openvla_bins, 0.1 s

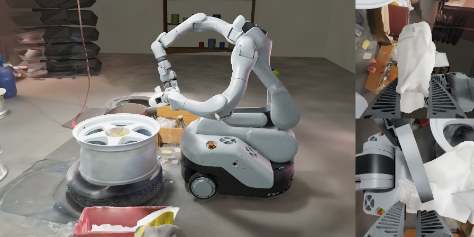R -19 -140 2020, 32 94 7, -91 29 29, 31. L -52 -136 1985, -7 -4 100, -32 -94 -6, 72. Camera 1073, 0 -94 -34

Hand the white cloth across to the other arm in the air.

128 128 128 128 128 128 53 128 128 128 128 128 128 144
